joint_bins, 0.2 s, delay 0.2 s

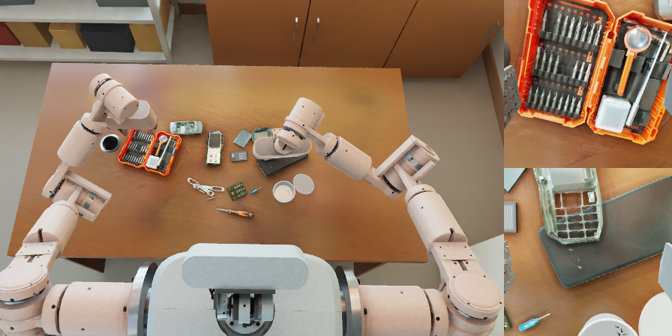R joints -32 92 33 -83 33 103 55, 475 -81 114, 32 4 -95, 11 -99 -1, 82. L joints -132 -82 127 -92 -29 114 -40, 535 340 121, 13 -1 -99, -2 -100 1, 81. Camera -28 -7 1246, 37 0 -93, 1 -100 1

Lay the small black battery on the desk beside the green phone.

128 128 127 127 128 128 128 255 128 128 128 128 128 128 128 255
